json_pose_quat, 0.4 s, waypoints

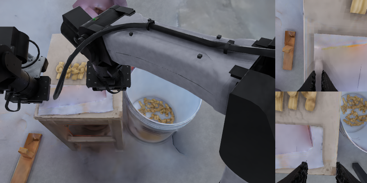R 324 5 85, 20 -2 -98, -9 -100 0, 36. L 342 214 18, 20 -1 -98, -9 -100 -1, 8. Camera 54 0 553, 46 -12 -88, -13 -99 7
{"right": {"position": [0.324, 0.005, 0.085], "rotation": [0.005, 0.994, -0.044, 0.103], "gripper": 0.036}, "left": {"position": [0.342, 0.214, 0.018], "rotation": [0.002, -0.994, 0.045, -0.103], "gripper": 0.008}}

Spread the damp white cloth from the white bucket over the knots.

{"right": {"position": [0.321, 0.010, 0.061], "rotation": [0.006, 0.994, -0.043, 0.100]}, "left": {"rotation": [0.002, -0.994, 0.043, -0.103], "gripper": 0.000}}
